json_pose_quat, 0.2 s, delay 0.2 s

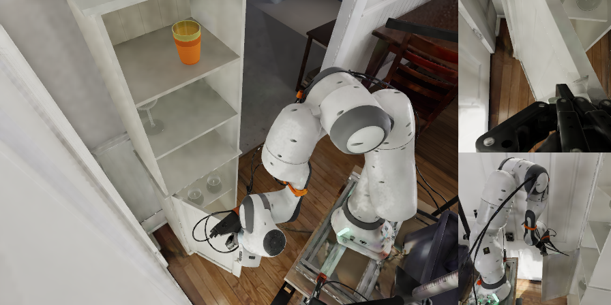R 321 295 334, 47 -9 -88, -17 -99 2, 0. Camera 99 598 1385, 37 -46 -81, -78 -63 0
{"arm": {"position": [0.321, 0.295, 0.334], "rotation": [0.029, 0.965, -0.079, 0.248], "gripper": 0.000}}

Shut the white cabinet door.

{"arm": {"position": [0.334, 0.236, 0.341], "rotation": [0.026, 0.958, -0.100, 0.267]}}
